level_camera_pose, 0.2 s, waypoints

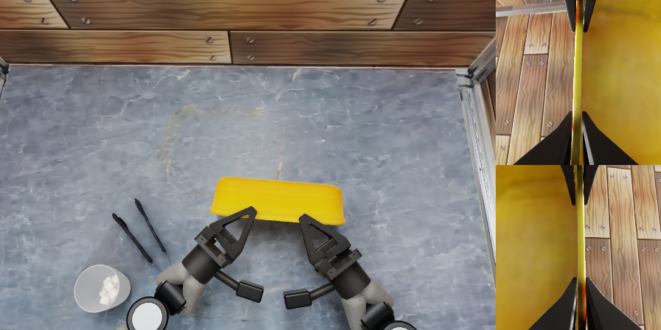R 78 622 118, -58 -12 80, 1 -99 -14, 7. L -15 621 131, 70 -12 71, 2 99 14, 8. Camera 777, -3 94 33, 100 3 0
R520655280442488580501401486007 L496655283570488571502599514008

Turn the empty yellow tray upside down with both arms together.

R520658276442490581500401488005 L496658279570490571501599512006
